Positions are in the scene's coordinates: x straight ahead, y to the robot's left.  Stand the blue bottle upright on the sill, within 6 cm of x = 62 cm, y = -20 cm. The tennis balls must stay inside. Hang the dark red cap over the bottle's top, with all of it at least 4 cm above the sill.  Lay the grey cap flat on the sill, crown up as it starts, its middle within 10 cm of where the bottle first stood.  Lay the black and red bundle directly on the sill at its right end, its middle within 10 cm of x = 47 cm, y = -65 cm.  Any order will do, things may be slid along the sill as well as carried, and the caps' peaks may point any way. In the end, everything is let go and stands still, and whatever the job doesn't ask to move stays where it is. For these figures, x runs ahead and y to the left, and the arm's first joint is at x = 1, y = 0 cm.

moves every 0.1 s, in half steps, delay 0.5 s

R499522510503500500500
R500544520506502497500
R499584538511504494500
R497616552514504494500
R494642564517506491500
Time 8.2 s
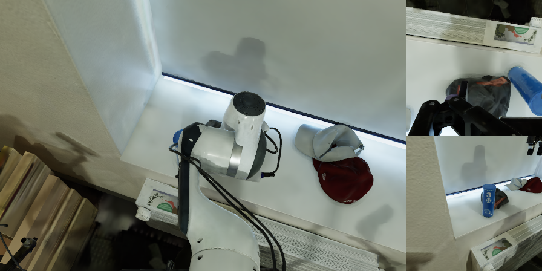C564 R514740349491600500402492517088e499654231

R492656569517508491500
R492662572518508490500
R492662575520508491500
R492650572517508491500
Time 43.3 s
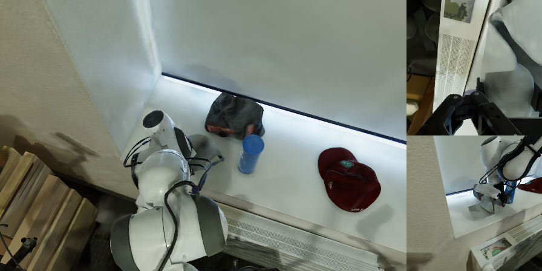C564 R490806371531595494508504600053e482668284

R499512541507510501490
R499504541507510501490
R499504541507508501490
R499504538506508500490
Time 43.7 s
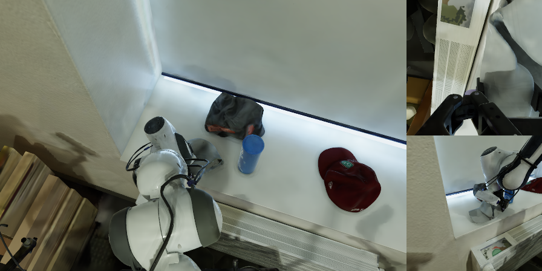C564 R489814371531595494508503600053e480672288

R501506534506506500490
R499506524503504500490
R499506513
R499502504
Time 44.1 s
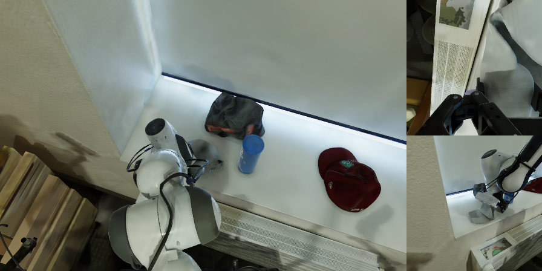C564 R490816371531595495508503600053e479673290

hold
R500496497
R501496496
R501496496
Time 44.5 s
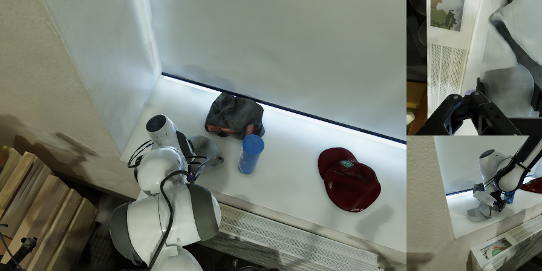C564 R490816376530595496511501599053e479674292

R501496496
R501496496
R501496496
R501496496
R501496496
R501496496
R501496496
R501496496
R501496496
R500496494
R501498496
R501498496
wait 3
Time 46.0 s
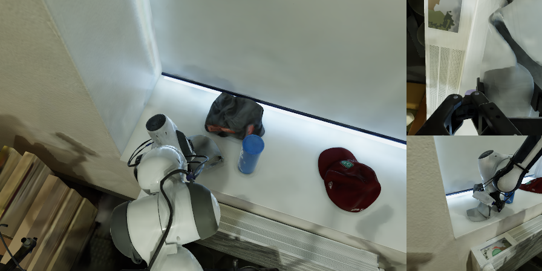C564 R489817377530595496512500599053e479675292

hold
hold
R501500501501500499531
R500500500501500499531
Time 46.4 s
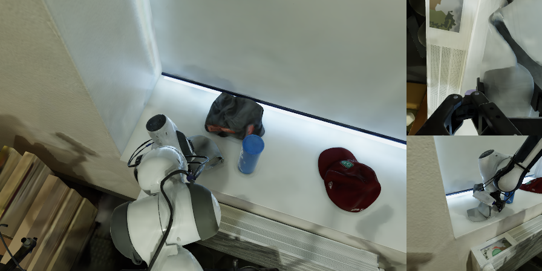C564 R489816376530595496512501599053e479675292

R500500500501500499531
R501500501501500499522
R500502500501500499512
hold
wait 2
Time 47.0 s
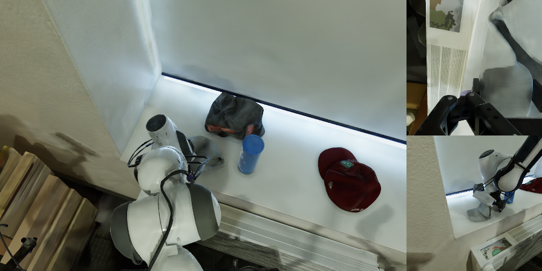C564 R489816376530595496512501599067e479675292

hold
hold
hold
hold
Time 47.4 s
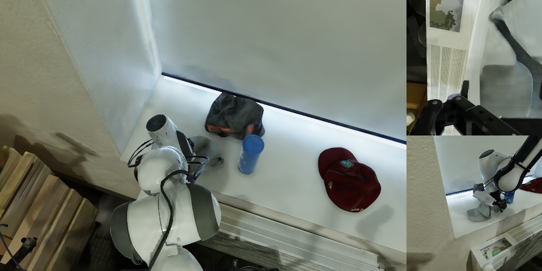C564 R490816376530595496512501599084e479674292

hold
R500474503
R499448501
R497412503
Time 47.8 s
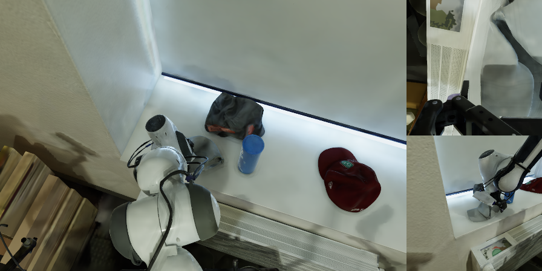C564 R489816376531595496511501599084e479674292

R497386497
R510368493499506499460
R521362490500510500460
R551354490506522500460
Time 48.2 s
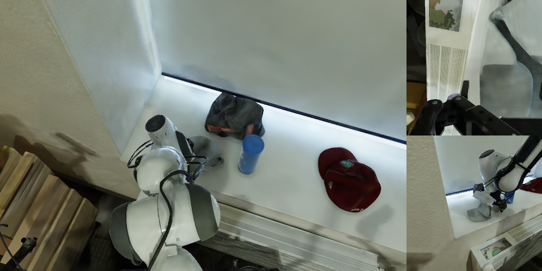C564 R489816376531595497512500599084e479674291

R575348491514532500460
R602350492518542498460
R614354491521546501460
R634380490523550502461
